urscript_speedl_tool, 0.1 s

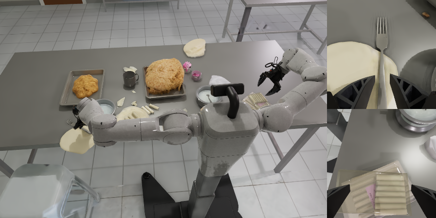R 642 953 1017, -43 90 -11, -25 0 97, 89. L -504 1067 820, -44 87 24, 50 1 87, 32. Camera 1125, 0 75 67, 100 0 0

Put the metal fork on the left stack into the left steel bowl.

speedl(in_tool([0.000, 0.000, 0.000, 0.00, 0.00, 0.00]), a=5) # right
rq_move(0) # right
speedl(in_tool([0.000, -0.001, 0.057, 0.00, 0.00, 0.00]), a=5) # left
rq_move(170) # left
